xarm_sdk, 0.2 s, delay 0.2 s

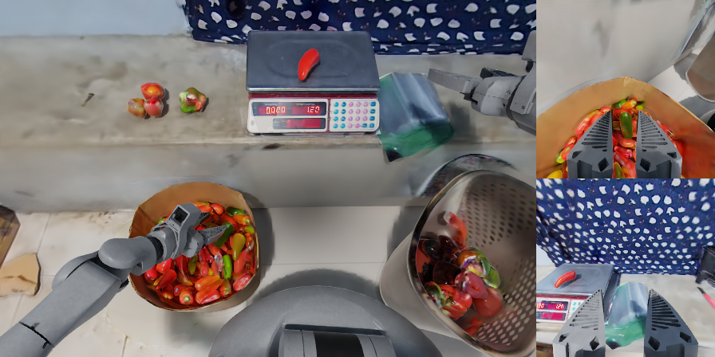R 719 -221 685, 85 11 -52, 12 -99 -2, 101. L 502 310 301, 52 -35 -78, -56 -83 0, 55. Base. Camera 237 140 1117, 46 3 -89, 6 -100 0
right.set_servo_cartesian([719.2, -220.8, 685.0, -177.7, -58.5, 4.6])
right.set_gripper_position(714)
left.set_servo_cartesian([501.7, 310.2, 301.4, 179.7, -39.2, -33.6])
left.set_gripper_position(393)
base.move(0.0, 0.0, 0.0)

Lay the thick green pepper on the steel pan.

right.set_servo_cartesian([719.2, -220.8, 685.1, -177.7, -58.4, 4.7])
right.set_gripper_position(724)
left.set_servo_cartesian([485.5, 320.6, 276.0, 179.4, -39.4, -33.1])
left.set_gripper_position(400)
